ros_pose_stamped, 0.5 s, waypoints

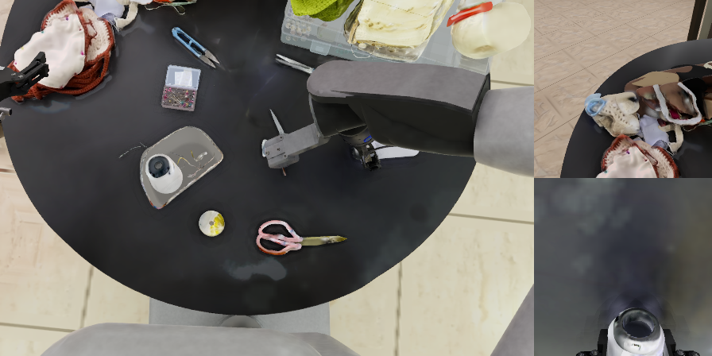R 365 -226 25, 6 -37 -93, 99 16 0, 44. L 457 318 154, 82 -12 -56, -15 -99 -1, 70. Camera 141 -15 841, 20 -4 -98, 0 -100 4
right_pose: {position: {x: 0.3653, y: -0.2258, z: 0.0246}, orientation: {x: 0.634, y: 0.749, z: -0.125, w: 0.148}}
right_gripper: {position: 0.0443}
left_pose: {position: {x: 0.4571, y: 0.3180, z: 0.1542}, orientation: {x: 0.880, y: -0.071, z: 0.468, w: 0.031}}
left_gripper: {position: 0.0704}

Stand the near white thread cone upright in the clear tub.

right_pose: {position: {x: 0.3651, y: -0.2264, z: 0.0396}, orientation: {x: 0.635, y: 0.748, z: -0.125, w: 0.148}}
right_gripper: {position: 0.0000}
